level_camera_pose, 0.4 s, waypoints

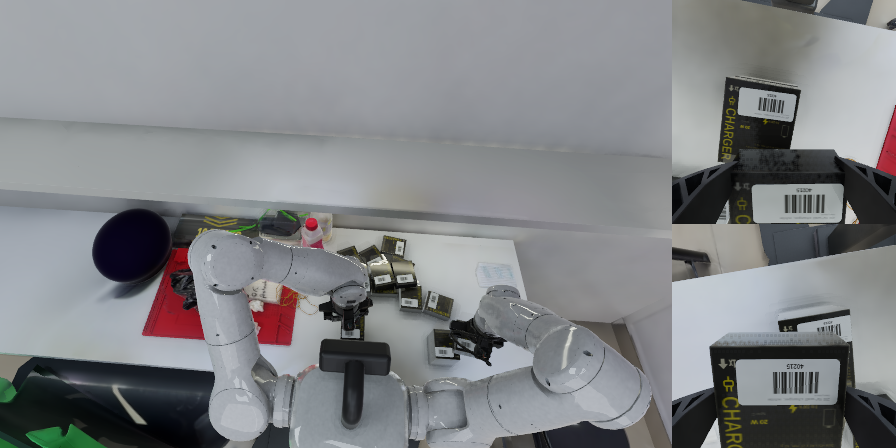R 393 1042 295, 0 100 0, -97 0 23, 74. L 38 1053 362, 0 100 0, -99 0 -11, 74. Camera 1226, 1 84 55, 100 -1 0
R598760324500600500403500523074 L509763341500600500401500489074

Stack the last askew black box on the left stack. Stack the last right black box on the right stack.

R595764324501600500401501517032 L512767336500600501400500497033
